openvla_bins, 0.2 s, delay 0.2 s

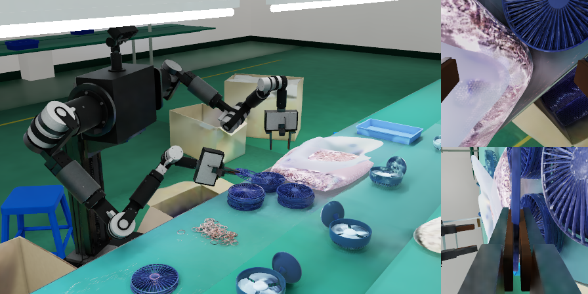R 65 104 1898, 92 20 34, -30 92 26, 3. L 265 -2 2074, 1 94 34, -100 2 -3, 73. Camera 879, 0 -94 -34

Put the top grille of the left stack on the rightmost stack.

125 131 124 128 128 128 0 128 128 128 128 128 128 254
